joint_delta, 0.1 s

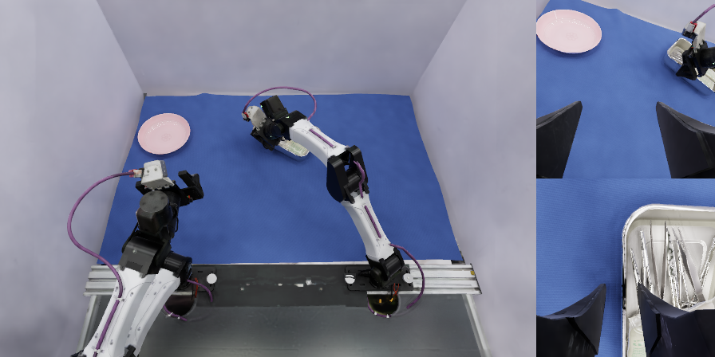R joints 35 146 132 -40 -5 -26, 499 38 39, 42 40 -82, 84 -51 18, 38. L joints -19 18 31 -24 -21 -20, 226 284 230, 98 4 -19, 10 -96 27, 86. Camera -176 54 952, 49 -2 -87, 0 -100 2

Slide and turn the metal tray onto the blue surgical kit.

R500498495504503505462
